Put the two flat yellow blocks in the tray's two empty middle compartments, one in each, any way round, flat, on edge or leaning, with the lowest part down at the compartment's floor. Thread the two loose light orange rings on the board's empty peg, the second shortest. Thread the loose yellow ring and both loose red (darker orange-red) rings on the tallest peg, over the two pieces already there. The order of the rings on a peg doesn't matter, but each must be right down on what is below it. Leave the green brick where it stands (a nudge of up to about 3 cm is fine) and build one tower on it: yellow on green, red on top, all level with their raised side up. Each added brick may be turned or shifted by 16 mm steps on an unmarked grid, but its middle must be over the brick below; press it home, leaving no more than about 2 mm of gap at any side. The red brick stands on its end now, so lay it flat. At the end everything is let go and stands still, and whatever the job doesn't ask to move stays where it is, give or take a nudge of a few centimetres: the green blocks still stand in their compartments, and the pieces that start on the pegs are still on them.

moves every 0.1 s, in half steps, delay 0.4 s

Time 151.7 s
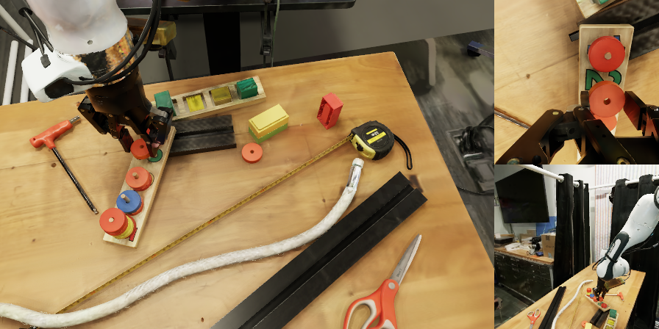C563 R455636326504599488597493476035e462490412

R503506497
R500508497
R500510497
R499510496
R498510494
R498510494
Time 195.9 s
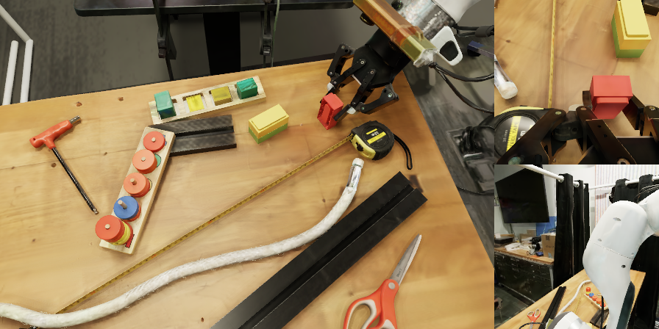C563 R533642348440571463448500585032e512501414

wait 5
R498484501
R498470501
R496464501508500491490
R490462501514500480490
R481466506524500466490
R471470509532498460490
R465472511533498456490
R465474514533496456490
R469476519533496456490
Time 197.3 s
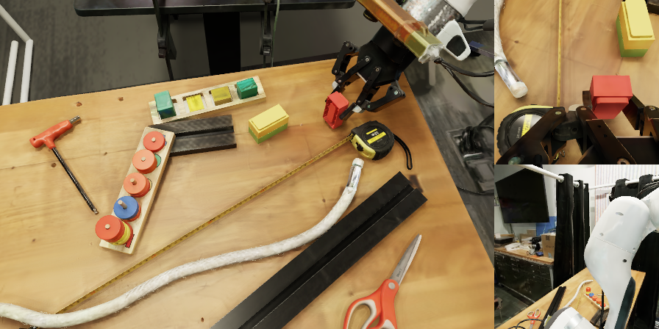C563 R535640347444575464448502585032e510498414

R473478521533496456490
R474480519532496454490
R477480517529494454490
R478482514529494454490
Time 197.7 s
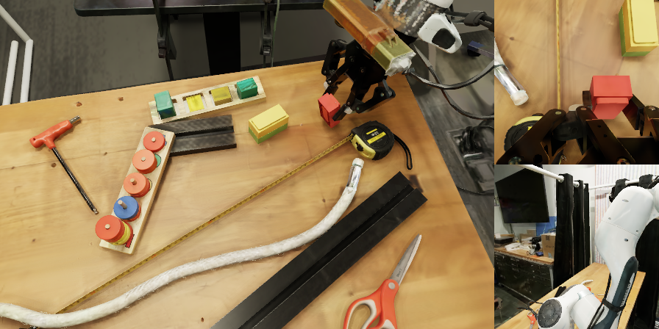C563 R531637345462590476449501586032e497492414

R476484512528494453490
R478484511528494453490
R480486507527494451490
R484490506527494451490
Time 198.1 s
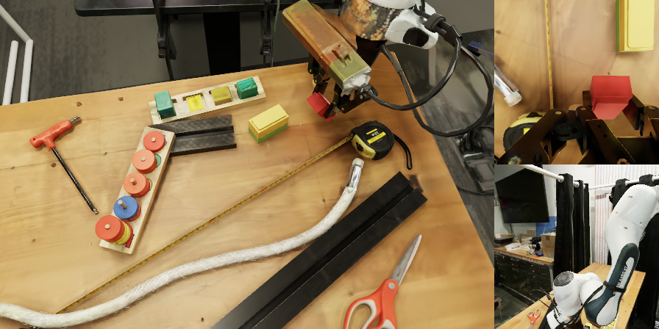C563 R528636346484598491450499586032e485489414

R487496506528494450490
R489500509529494451490
R493500504531494450490
R496498498531494447490
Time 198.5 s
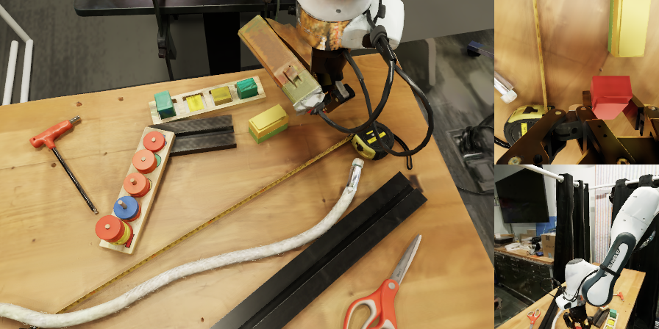C563 R524633346507600505449499586032e472488413

R499496496531494444490
R499494493530494443490
R501494492530496443490
R498492491525496450490
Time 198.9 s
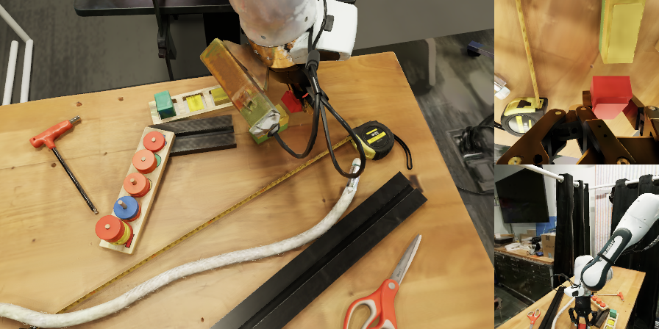C563 R519632347527594518449499586032e457492411

R495492488520496456490
R485492486514496467490
R478492487508496475490
R485490492504496483490
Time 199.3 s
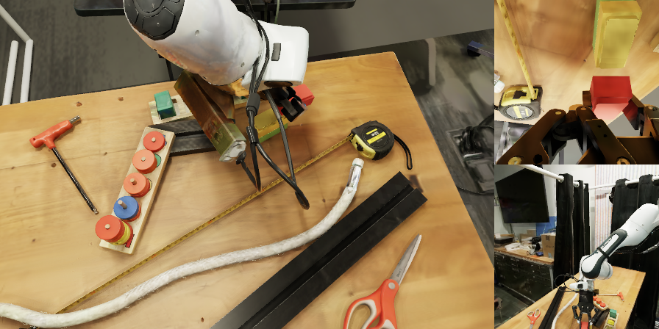C563 R516632347547583531448497586032e444501408

R485494495502496487490
R485496497501496489490
R483500499502494490490
R482502500502494490490
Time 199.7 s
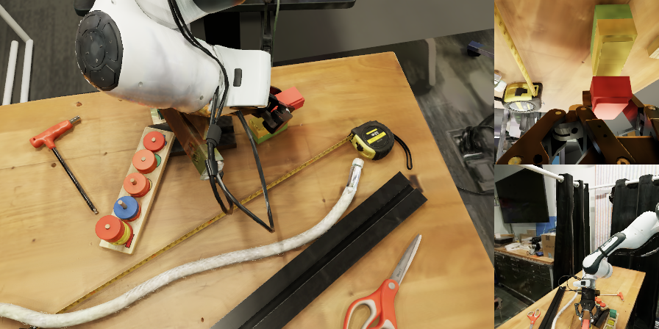C563 R511632345557574536449498586032e436508407

R484508500501494492490
R488514502501494492490
R490518503501494492490
R490520503502494493490
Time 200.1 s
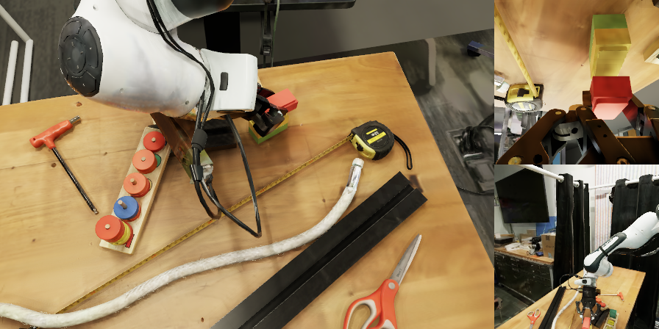C563 R509632344558573536449499586032e435509407

R490518503502494493490
R493514504500494494490
R495510504500494494490
R497506505500494494490
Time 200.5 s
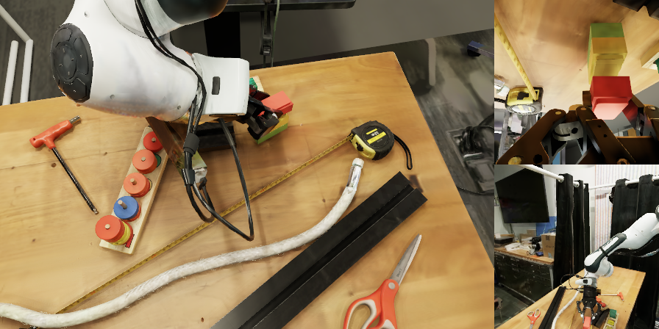C563 R507634344558573536449499586032e434511407

R497506503500494494490
R497506503500494494490
R498504504502494496490
hold
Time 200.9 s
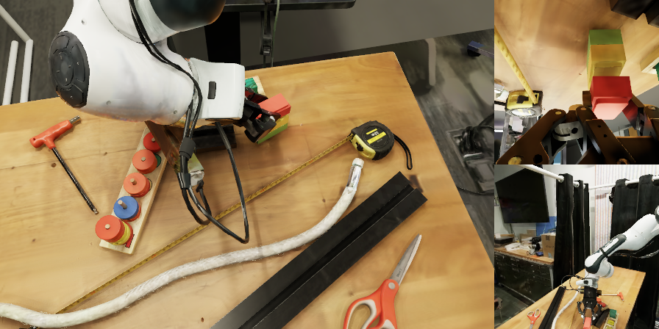C563 R506635344559572536449499586032e433512407

R504500499
R504498499
R504498499
hold
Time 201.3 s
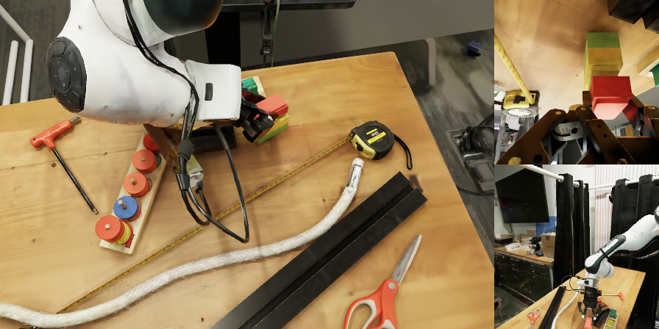C563 R505635344559572537447500585032e433512406

hold
hold
hold
hold
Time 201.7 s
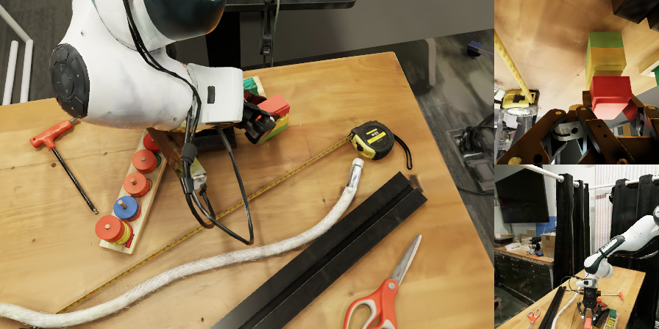C563 R506635344559571538446500584032e434513406

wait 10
R500500503
R501502502
R501504502
R501506502
R501508502
R501510502
R501510502
R501512502
R503512503
R504514502
R504514502
R506514500
R506514500
R506514500
R507512499
R507512499
R506512498
R505510496
R503508495
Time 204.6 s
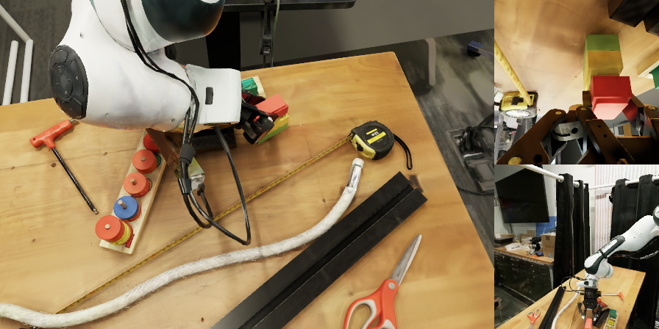C563 R505636344559571538446499584032e434513405

R501506492
R499504493
R499504493
R499504490
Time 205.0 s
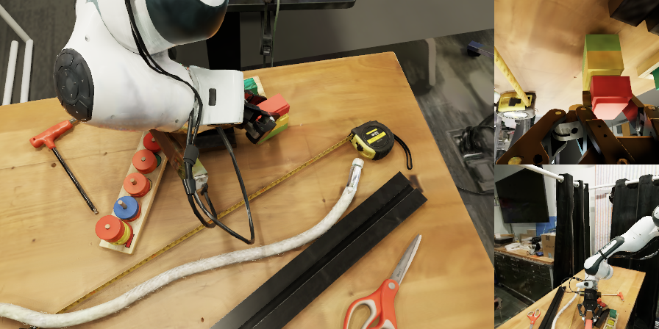C563 R506637345559570539446499584032e434513405

R500504487
R501504486
R500504484
R500504484
R500504484
R499504490
R499502493
R498504494
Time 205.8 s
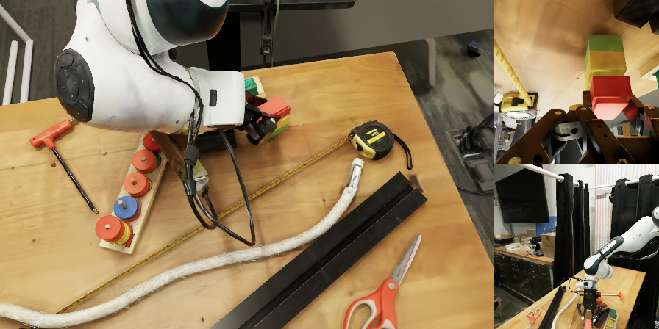C563 R507637344559571538446500584032e435514405

R498504494
R498502494
R497502497
R499502498
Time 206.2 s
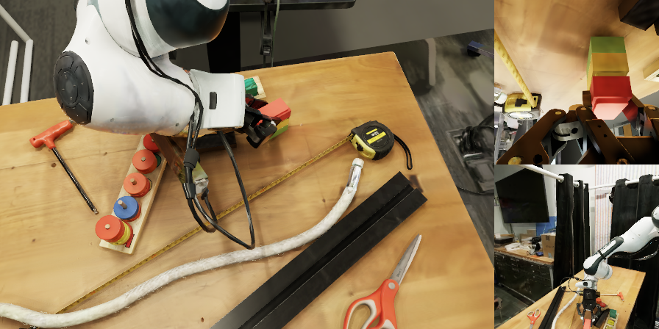C563 R507637343560571538446500584032e435514404

R497502500
R497502503
R497502503
R497502503
R497506503
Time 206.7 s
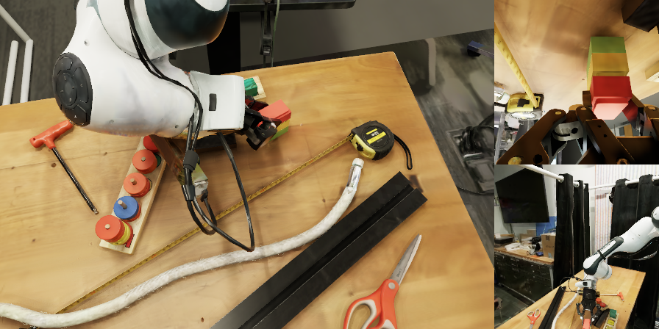C563 R507637342560571537447500585032e435515404

R497508503
R497514503
R497518503
R497524503
R497528503
R497528503
R497530503
R497530503
R497530503
R497530503
R497530503
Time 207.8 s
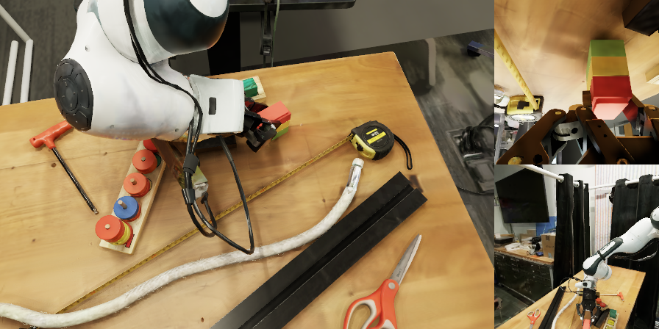C563 R507638342560570538447500585032e435515404

R497530503
R497530503
R497530503
R497530503
R498514501
R500498500
R500498500498500501515
R498498501500500503515
R498498501500500503515
R501498502498500501510
R501496502
R501494502
R500494500
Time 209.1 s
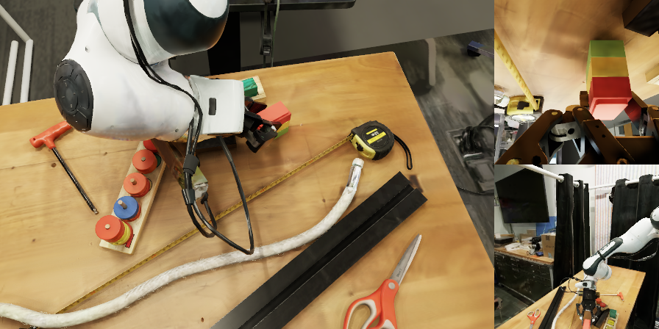C563 R507639342560570538447500585041e435516403

R501494502
R501494502
R501494502
R501494504
R498496504
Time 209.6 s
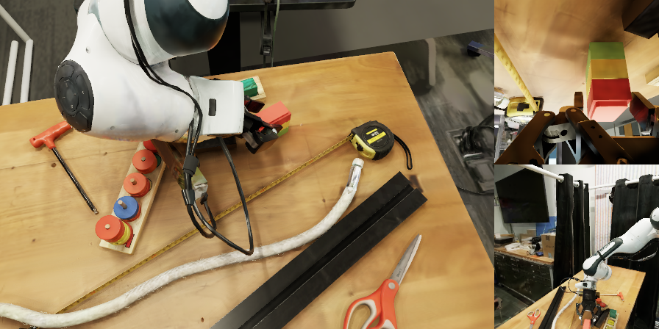C563 R507639342560571538447500585047e435516403

R493482501
R487470498
R480446498
R474428501
R475424511496500514500
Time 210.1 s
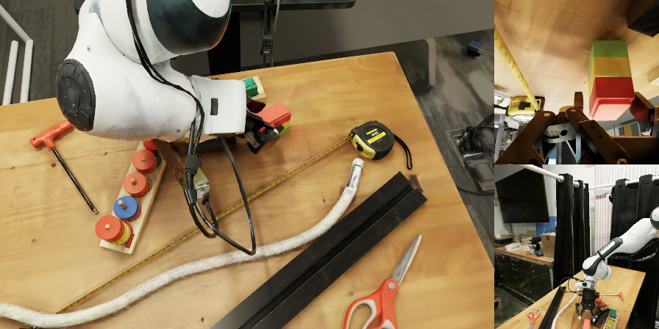C563 R507638342560571538446500584047e435515404

R479424518489500528500
R483430530483500538500
R486434533478502545500
R483438538476502549500
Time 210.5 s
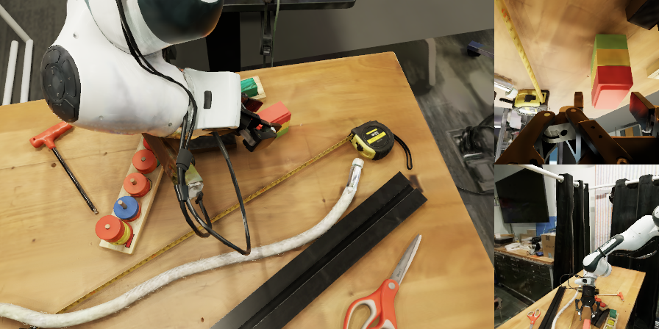C563 R505633339560572535447502585047e435512406

R477440541475502550500
R474446538476502549500
R475452532478504545500
R478466524485504531500
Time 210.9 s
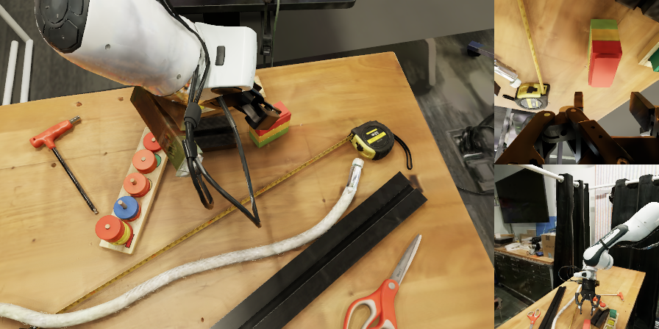C563 R505622341547584527446503584047e442497414

R483478514491504521500
R485488505495504512500
R490494498497504505500
R495496494
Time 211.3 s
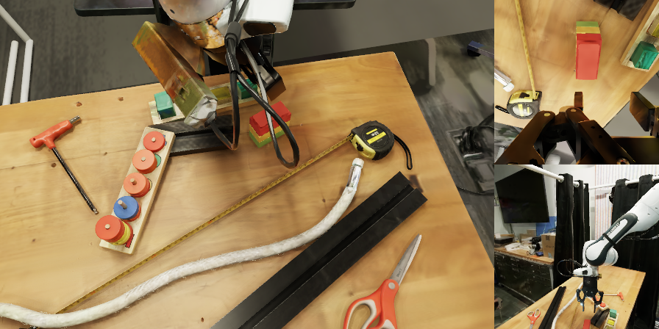C563 R503617344530593518446501584047e452485422

R496496493
R496496495
R496496495
R497496497
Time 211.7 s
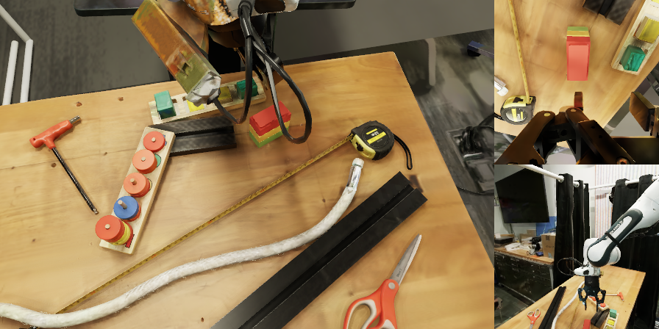C563 R502615346525596516446500584047e456481426

hold
hold
hold
hold
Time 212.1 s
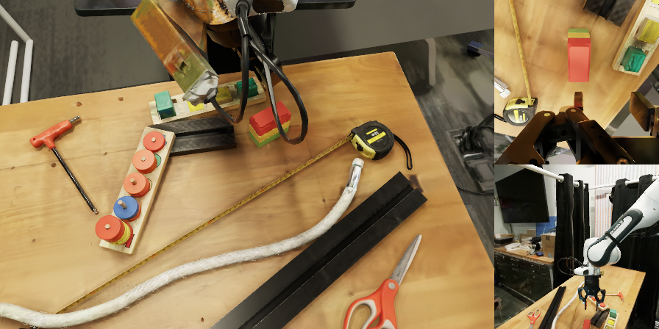C563 R501614346524596515447500585047e457480427

hold
hold
hold
hold
